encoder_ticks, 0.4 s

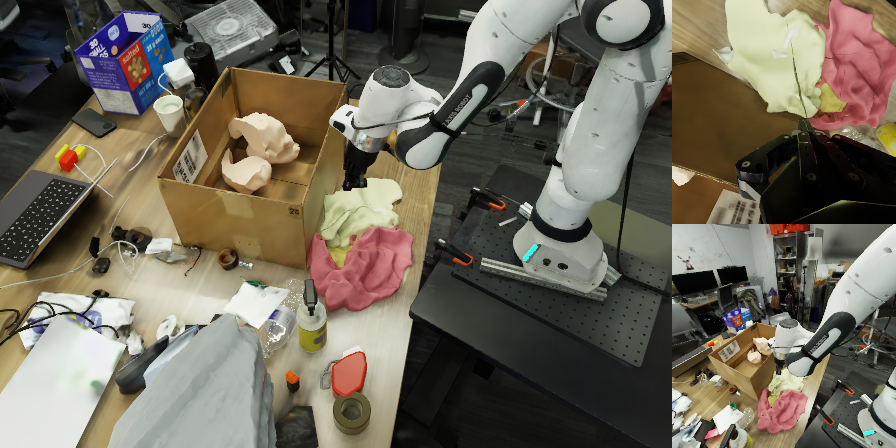R joints 14 1 9 -149 -7 164 -19, 456 199 207, 23 9 -97, -72 69 -11, 3. Camera -11 924 1141, 35 -51 -78, -82 -57 0
2209,2057,2148,347,1971,3913,1836,3

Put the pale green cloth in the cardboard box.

2234,2192,2101,402,1859,4010,1926,40
